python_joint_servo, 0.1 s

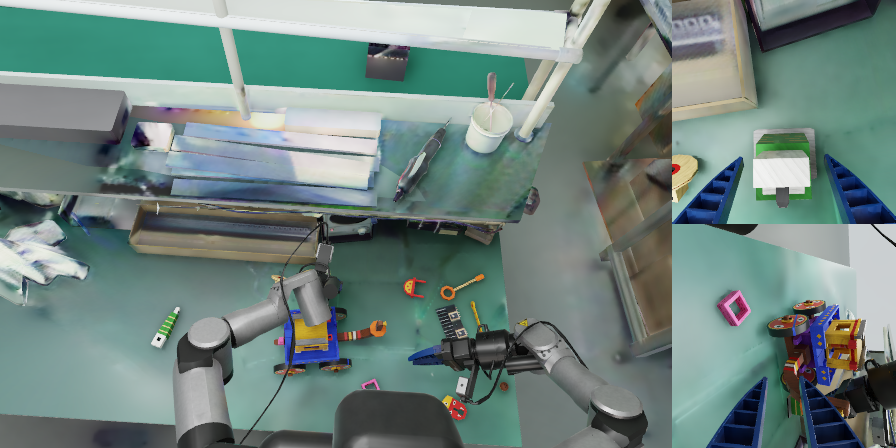R joints -45 -70 76 -78 21 -57 -117, 296 -160 150, -10 86 -50, 12 51 85, 27. L joints -62 34 -72 -72 39 54 32, 523 95 77, 49 -7 -87, -13 -99 0, 68. Camera 57 56 1356, 45 1 -89, 6 -100 2
right.servo_j([-0.786, -1.215, 1.330, -1.361, 0.359, -1.002, -2.046])
right.gripper.move(0.027)
left.servo_j([-1.080, 0.586, -1.250, -1.265, 0.680, 0.948, 0.550])
left.gripper.move(0.068)

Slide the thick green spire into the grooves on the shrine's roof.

right.gripper.move(0.028)
left.servo_j([-1.079, 0.563, -1.253, -1.219, 0.685, 0.926, 0.566])
